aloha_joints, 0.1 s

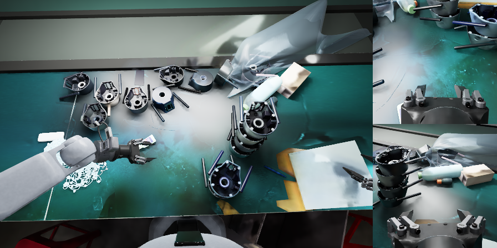R joints -124 39 109 93 40 -25 -77, 295 -573 251, 72 38 -58, 46 -89 0, 90. L joints 133 15 -76 -114 -53 10 31, 389 140 107, 16 -68 -72, -98 -19 -5, 59. Camera 186 4 867, 40 -1 -92, -3 -100 0
[2.318, 0.267, -1.321, -1.993, -0.924, 0.172, 0.549, 0.66, -2.166, 0.674, 1.899, 1.631, 0.691, -0.428, -1.353, 1.00]

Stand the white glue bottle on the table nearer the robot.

[2.361, 0.207, -1.303, -1.916, -1.000, 0.168, 0.464, 0.67, -2.166, 0.674, 1.899, 1.631, 0.691, -0.428, -1.353, 1.00]
